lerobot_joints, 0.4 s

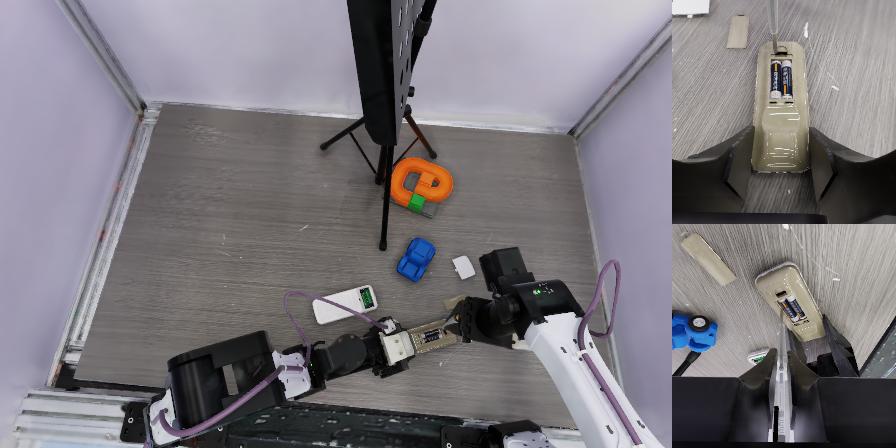R joints 12 76 55 -68 -3 110, 211 -213 100, 1 6 -100, -99 13 0, 10. L joints -66 119 40 63 3 1, 182 -137 18, 33 -90 -28, -94 -34 0, 49. Camera 61 6 892, 40 2 -92, 7 -100 1
{"right_j1.pos": 12.1, "right_j2.pos": 75.9, "right_j3.pos": 54.8, "right_j4.pos": -67.6, "right_j5.pos": -3.4, "right_j6.pos": 109.8, "right_grip.pos": 11, "left_j1.pos": -66.4, "left_j2.pos": 119.3, "left_j3.pos": 39.8, "left_j4.pos": 63.4, "left_j5.pos": 3.1, "left_j6.pos": 1.3, "left_grip.pos": 56}

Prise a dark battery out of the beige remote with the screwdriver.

{"right_j1.pos": 11.4, "right_j2.pos": 76.1, "right_j3.pos": 53.1, "right_j4.pos": -65.6, "right_j5.pos": -3.4, "right_j6.pos": 110.1, "right_grip.pos": 0, "left_j1.pos": -66.4, "left_j2.pos": 119.3, "left_j3.pos": 40.1, "left_j4.pos": 62.0, "left_j5.pos": 2.7, "left_j6.pos": 0.9, "left_grip.pos": 9}
